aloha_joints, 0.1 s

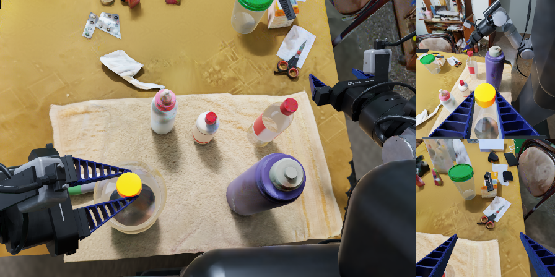R joints -10 -6 -7 -139 -15 87 -93, 438 -212 191, 81 14 -57, 16 -99 -2, 103. L joints 18 48 64 -135 140 93 133, 175 212 382, 25 -90 -36, -96 -26 -1, 32. Camera 104 190 860, 27 -17 -95, -4 -99 16
[0.312, 0.840, 1.110, -2.354, 2.444, 1.619, 2.320, 0.31, -0.178, -0.110, -0.118, -2.431, -0.262, 1.519, -1.627, 1.00]

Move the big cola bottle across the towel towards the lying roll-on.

[0.342, 0.801, 1.074, -2.357, 2.411, 1.628, 2.371, 0.00, -0.178, -0.110, -0.118, -2.431, -0.262, 1.519, -1.627, 1.00]
